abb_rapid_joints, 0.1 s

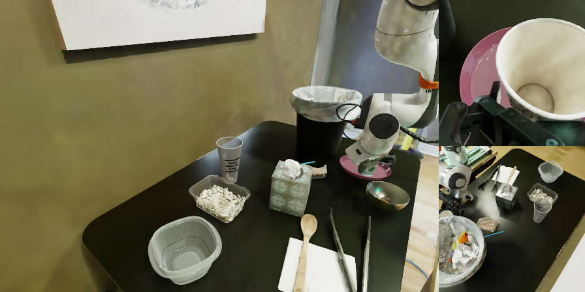R joints 4 38 -37 -136 -130 158 5, 349 -354 65, 12 -71 -69, -98 -18 1, 88. Camera 213 624 562, 62 -63 -46, -72 -69 -3
MoveAbsJ [4.3,38.0,-37.0,-135.6,-129.7,158.5,5.4], vmax, fine, tool0;
g_MoveTo 88.3;

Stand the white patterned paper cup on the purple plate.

MoveAbsJ [4.7,37.5,-36.6,-136.3,-129.4,157.9,5.9], vmax, fine, tool0;
